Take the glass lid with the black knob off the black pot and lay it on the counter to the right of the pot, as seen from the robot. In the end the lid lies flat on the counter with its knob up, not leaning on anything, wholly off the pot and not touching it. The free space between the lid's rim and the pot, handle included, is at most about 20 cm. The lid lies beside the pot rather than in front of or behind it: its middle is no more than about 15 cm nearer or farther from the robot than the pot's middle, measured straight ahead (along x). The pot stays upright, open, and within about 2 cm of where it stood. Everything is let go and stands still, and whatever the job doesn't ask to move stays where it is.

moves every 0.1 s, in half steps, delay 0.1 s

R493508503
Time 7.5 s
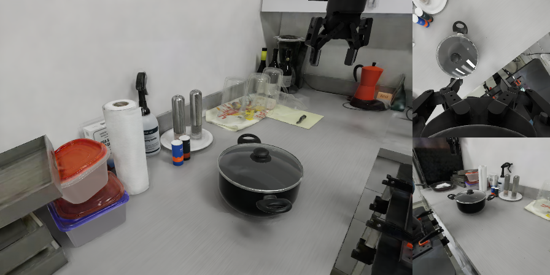C528 R573531400499600499598501519085

R475528514
R449558526
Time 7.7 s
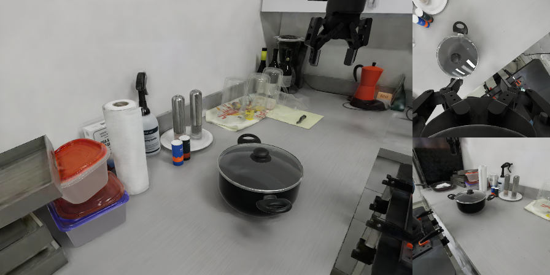C528 R571532401499600499598502519085

R426592531
R409620526
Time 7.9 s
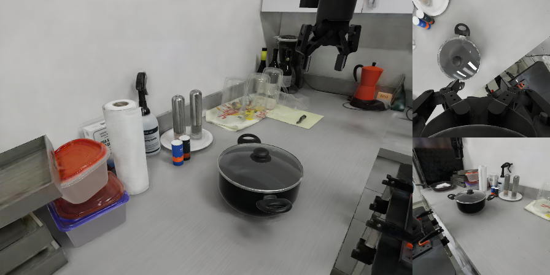C528 R565539405499600499598502519085

R398640514
R397652497500500498500
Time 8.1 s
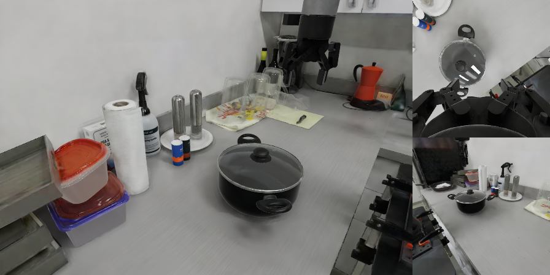C528 R553554407498600499598502519085

R404656480
R418650466
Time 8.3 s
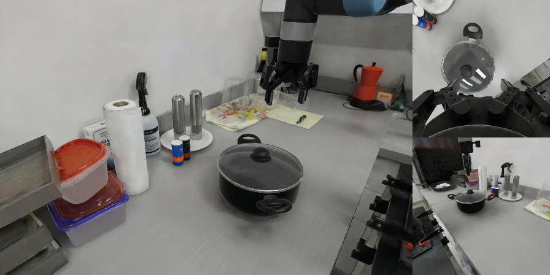C528 R545568405499600500598501519085

R435632461
R454606462
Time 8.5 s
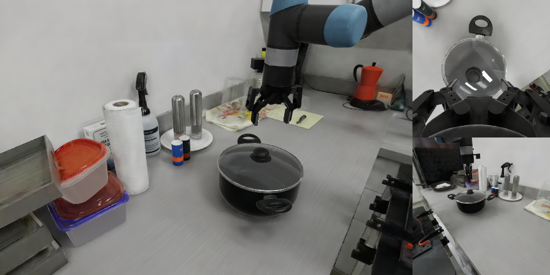C528 R540577403499600500598501519085

R474570471
R491534482
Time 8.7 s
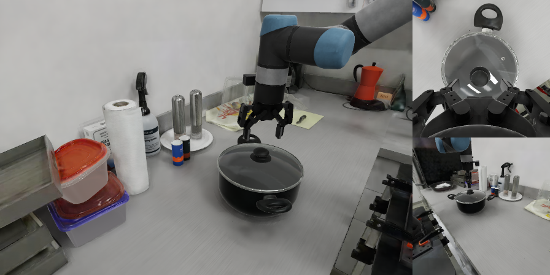C528 R536584401499600500598501519085

R501512492
R503504494
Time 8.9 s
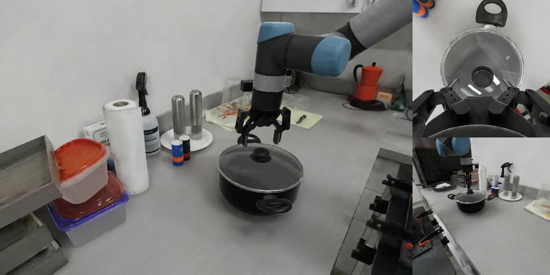C528 R536585400499600500598501519085

R503504494
R503504494
R503504496
R503502496
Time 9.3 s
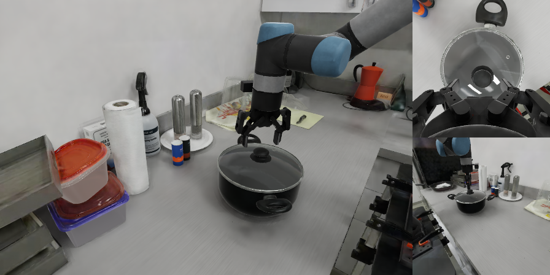C528 R536585400499600500598501519085

hold
hold
